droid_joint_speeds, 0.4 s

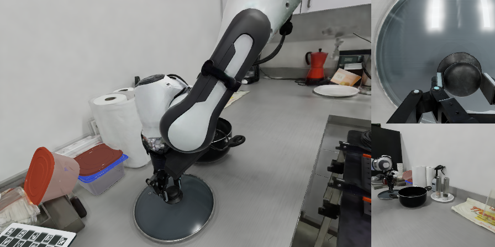R joints 31 47 -1 -97 -1 145 33, 579 338 50, 0 0 -100, 2 100 0, 48. Camera 248 597 473, 61 -66 -44, -77 -63 -12

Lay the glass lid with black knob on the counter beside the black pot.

[0.00, -0.01, 0.00, 0.00, -0.01, -0.02, 0.00, 0.00]
